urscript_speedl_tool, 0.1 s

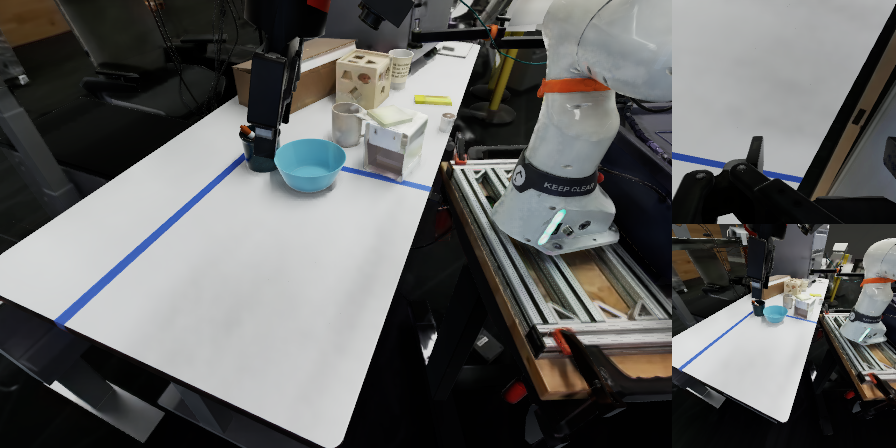R -70 203 364, -20 98 -6, -6 -7 -100, 88. Camera 535, 0 68 74, 100 -1 0

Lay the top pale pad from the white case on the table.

speedl(in_tool([0.112, -0.226, 0.047, 0.04, 0.15, -0.27]), a=5)
rq_move(0)
